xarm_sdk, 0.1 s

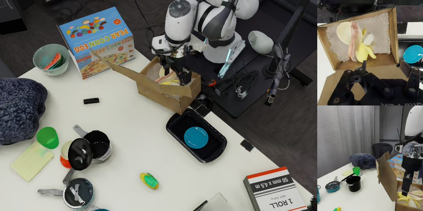R 377 82 184, 3 2 -100, -1 100 2, 82. Camera 904 593 1132, -35 -41 -84, -75 66 -1
arm.set_servo_cartesian([377.3, 82.3, 183.7, 179.1, 1.5, -179.3])
arm.set_gripper_position(790)

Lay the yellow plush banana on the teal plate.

arm.set_servo_cartesian([393.8, 35.3, 138.3, 180.1, -0.1, -167.3])
